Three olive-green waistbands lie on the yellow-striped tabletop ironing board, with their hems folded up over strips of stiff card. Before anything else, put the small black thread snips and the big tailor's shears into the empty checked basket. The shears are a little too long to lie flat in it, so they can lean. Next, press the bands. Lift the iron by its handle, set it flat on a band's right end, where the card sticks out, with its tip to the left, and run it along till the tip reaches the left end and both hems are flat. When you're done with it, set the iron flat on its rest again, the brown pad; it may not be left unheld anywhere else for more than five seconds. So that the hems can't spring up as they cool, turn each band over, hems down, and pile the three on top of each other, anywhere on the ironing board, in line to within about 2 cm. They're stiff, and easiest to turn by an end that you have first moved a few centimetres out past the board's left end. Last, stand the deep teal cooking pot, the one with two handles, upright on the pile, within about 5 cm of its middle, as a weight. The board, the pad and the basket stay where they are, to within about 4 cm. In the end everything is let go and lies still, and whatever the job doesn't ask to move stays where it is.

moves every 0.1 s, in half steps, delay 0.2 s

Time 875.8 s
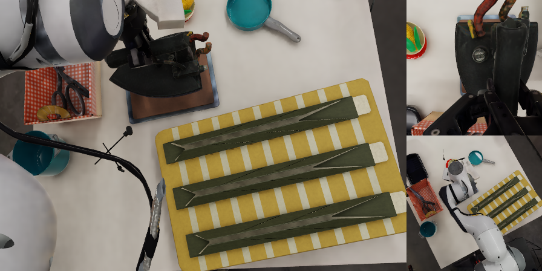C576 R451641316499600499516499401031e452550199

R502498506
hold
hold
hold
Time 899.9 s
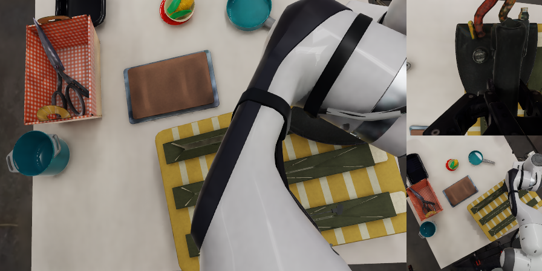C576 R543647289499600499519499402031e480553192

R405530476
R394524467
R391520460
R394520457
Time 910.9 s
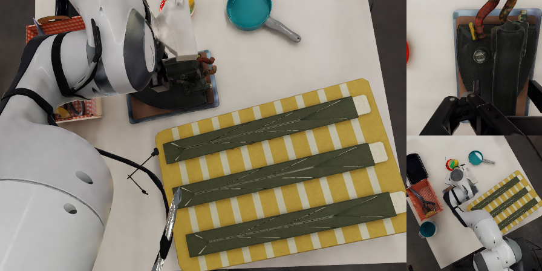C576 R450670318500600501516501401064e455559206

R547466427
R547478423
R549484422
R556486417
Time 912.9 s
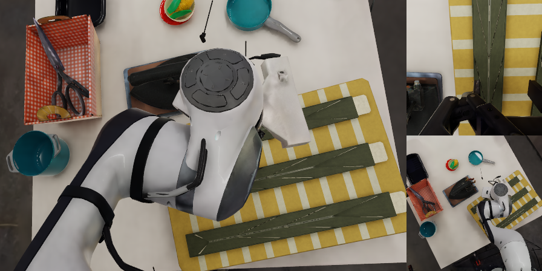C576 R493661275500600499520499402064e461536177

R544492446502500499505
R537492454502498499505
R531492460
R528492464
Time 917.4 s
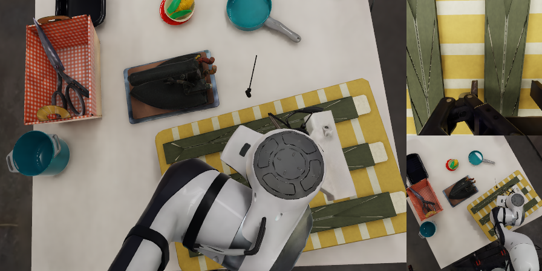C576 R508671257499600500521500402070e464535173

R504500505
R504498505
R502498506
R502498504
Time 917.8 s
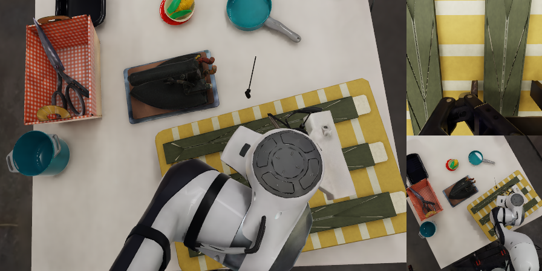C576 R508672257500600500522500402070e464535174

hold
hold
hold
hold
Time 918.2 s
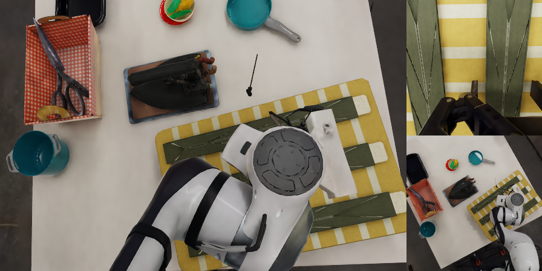C576 R509672258500600500521500402070e465535174

hold
R499498498498500501460
R499498498498500501460
R498500496498500501460
R497500497498500501460
R497500499501500502460
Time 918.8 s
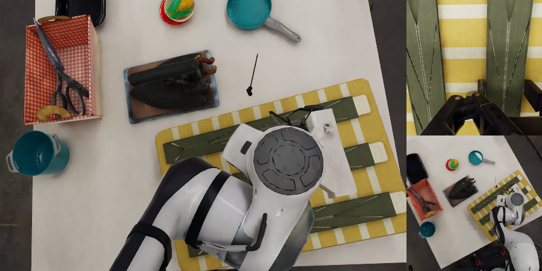C576 R509671258500600500521500402051e465536174

R497500499501500502460
R497500499501500502460
hold
hold
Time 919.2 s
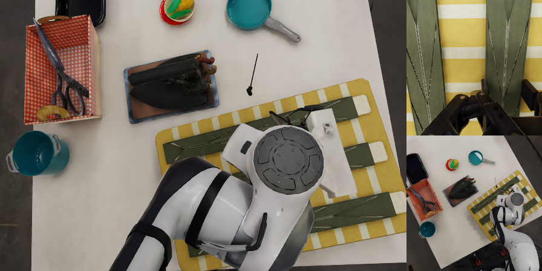C576 R509671258500600500521500402047e464535174

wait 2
R477494492
R458490490
R456490489
R445492484
R446494480
R447494477
R451496478
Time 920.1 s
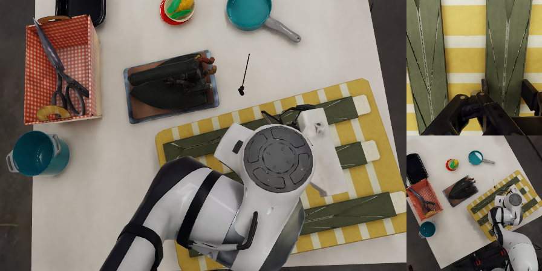C576 R505671258499600500522500402047e463535174

R456496480
R462496482
R465496485
R468498486
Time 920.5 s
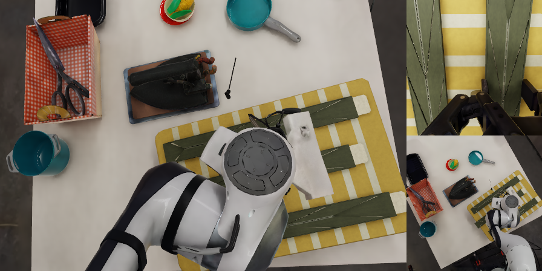C576 R499671257499600499522499402047e461534172

R468498486
R472498486
R476498489
R480498489
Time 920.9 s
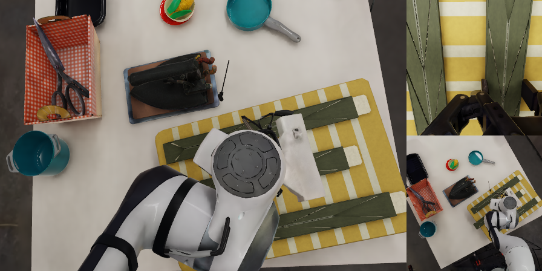C576 R497671256499600498522499402047e460534171

R483498490
R485498491
R485498491
R488498492
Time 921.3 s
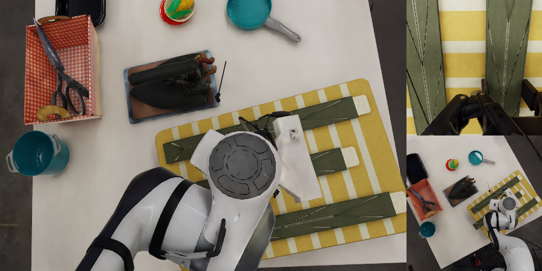C576 R496671255499600498522499402047e460533171

R491498493
R494498496
hold
R503498503
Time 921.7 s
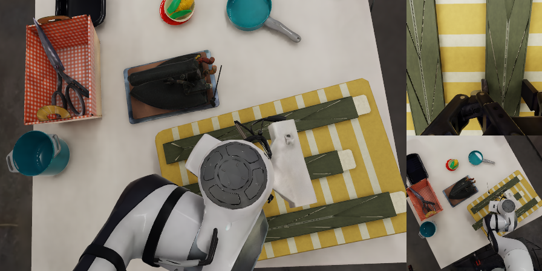C576 R494671254499600500521500402047e459532170

R506498504
R507498506
R507498506
R507498506
R507498506
R506500504
R506500504
R506500504
R505500502
hold
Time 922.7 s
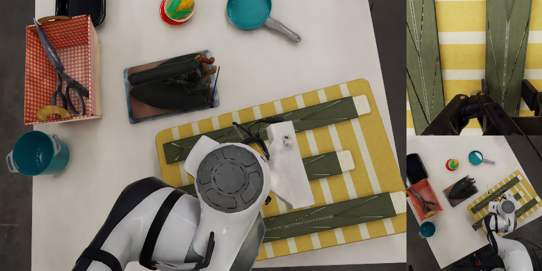C576 R493671254499600500521501402047e458532169

hold
R500504500498498501523
R500504500498498501523
R500504500498498501523
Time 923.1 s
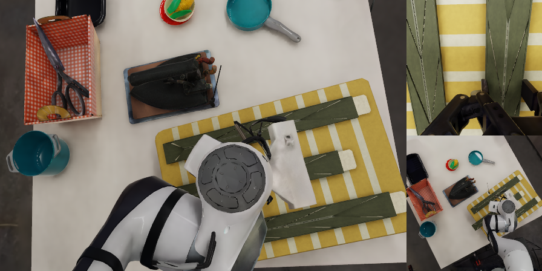C576 R494671254500600501521501402047e458532169

R500504500498498501515
R500504500498498501505
hold
hold
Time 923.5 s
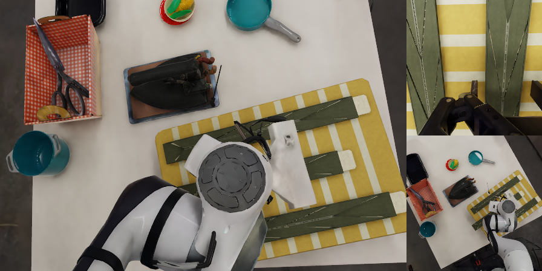C576 R494671254500600501521501402070e458532169

hold
hold
hold
hold
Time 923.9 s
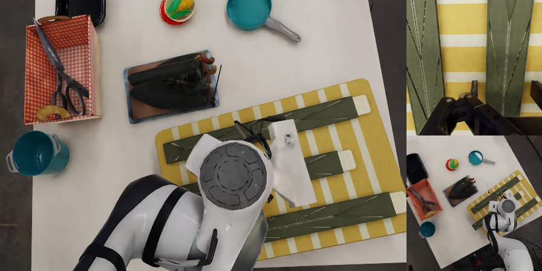C576 R494672255499600500521500402070e459533170

hold
R505472517
R512446538
R522444565
R524450581
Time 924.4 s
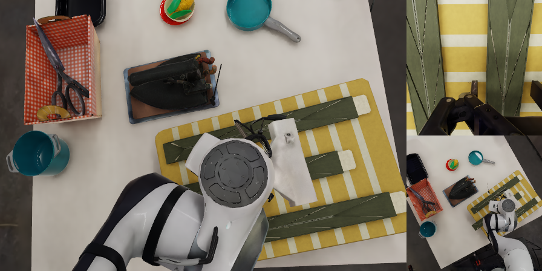C576 R494670255499600500522500402070e459533170

R525468587
R519488575
R517500569
R515502561
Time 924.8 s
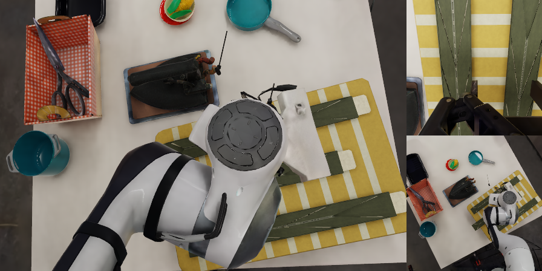C576 R498662265499600501522501402070e460534172

R516500556
R513498551
R512498543
R509498535
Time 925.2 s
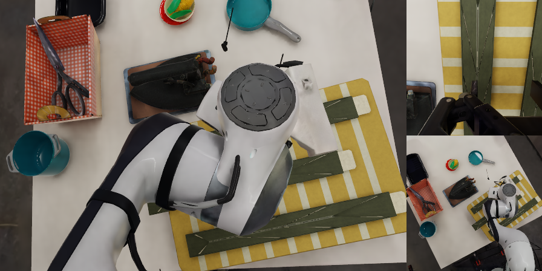C576 R500661274498600501523501403070e463536177

R506500530
R505500526
R505500526498504496500
R505498526498504496500
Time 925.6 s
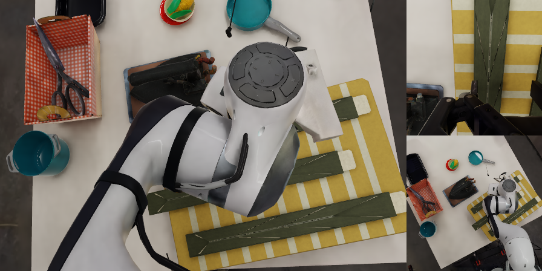C576 R502661278498600501524501403070e465538180

R504500520498504496500
R502500514498504496500
R500502511498506496500
R499502507498506496500
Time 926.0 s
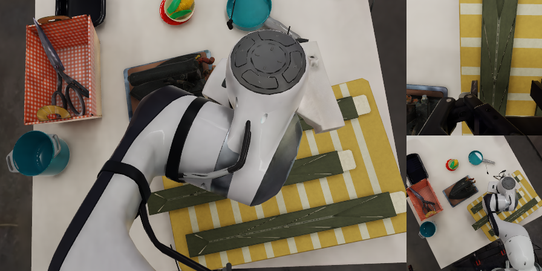C576 R503660281498600500524501403070e465539181

R500502504498506496500
R500502504
R500500504
hold
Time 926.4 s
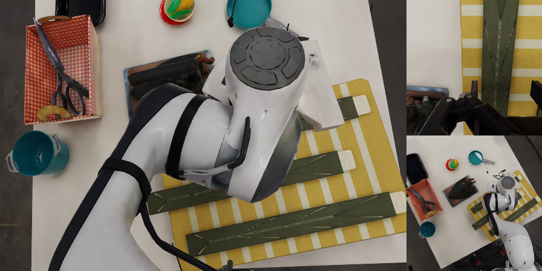C576 R503660281499600500523500403070e465540182

hold
hold
hold
hold
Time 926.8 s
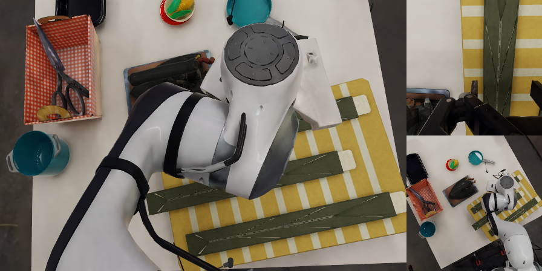C576 R503660282500600500521500402070e465540183

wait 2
R500518500
R500532500
R500542500
R501534502
R502532506
R503526507
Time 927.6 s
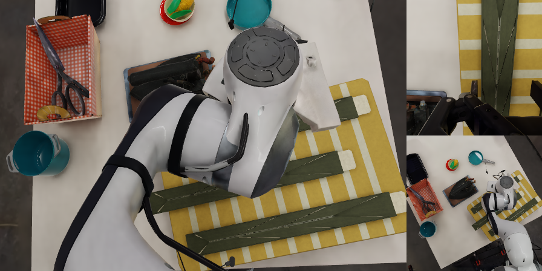C576 R502664281499600498521498402070e466541184

R501524508
R501524508
R501518508
R502518506
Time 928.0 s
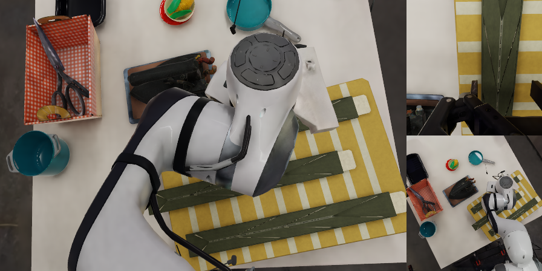C576 R503668281499600497521498402070e467542186

R502518506
R502518506
R502514506
R501510506
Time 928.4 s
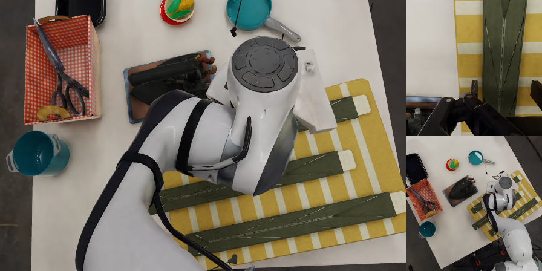C576 R503670281499600497521498402070e468543187

R500506504
R501502506
R502502506
R502502504
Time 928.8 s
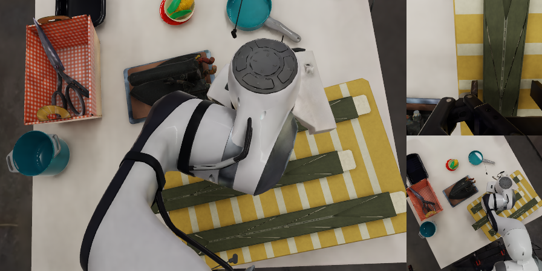C576 R503671281499600497521498402070e468544187

hold
hold
R498502496
R498500494
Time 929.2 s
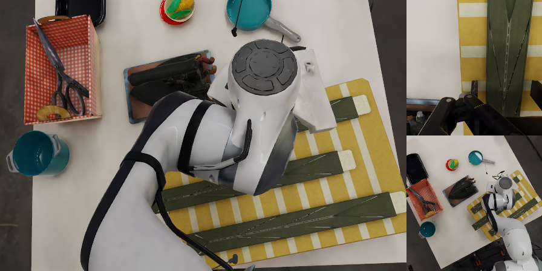C576 R503671282500600499521499402070e468544187

R498498496
R498498496
R499496498
R499496498
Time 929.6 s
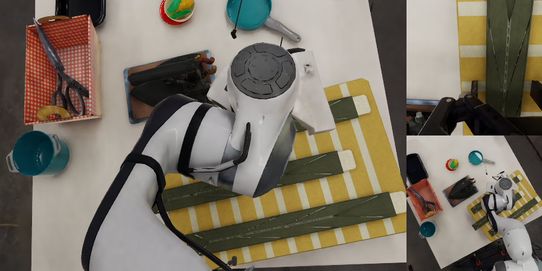C576 R503672282500600500521500402070e468544187

R499496498500500500460
R499496498500500500460
R499496498500500500460
R499496498500500500460
R500498496500500500460
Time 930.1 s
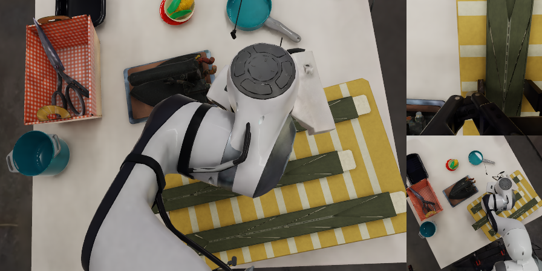C576 R503672282500600500521500402051e468544187

R500498496500500500460
R501498497500500500460
hold
hold
